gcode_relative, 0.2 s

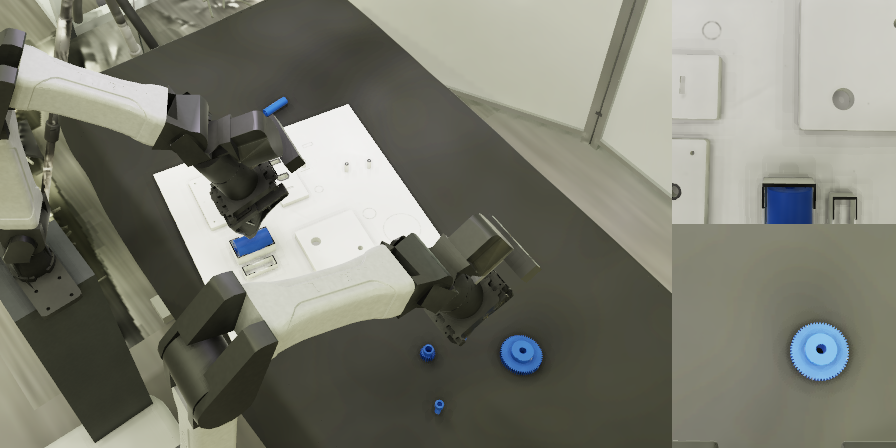R 401 -297 121, 55 -7 -83, -12 -99 0, 13. L 288 63 73, 39 -10 -92, -21 -98 1, 39. Camera -62 -598 1098, 37 45 -81, 78 -63 0

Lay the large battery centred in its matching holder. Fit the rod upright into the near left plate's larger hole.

T1 G91 G1 X-4.4 Y19.4 Z-1.0 A0.0 B0.5 C2.7 S0.0
T2 G91 G1 X-0.5 Y4.1 Z10.2 A-0.1 B-0.2 C0.3 S39.1
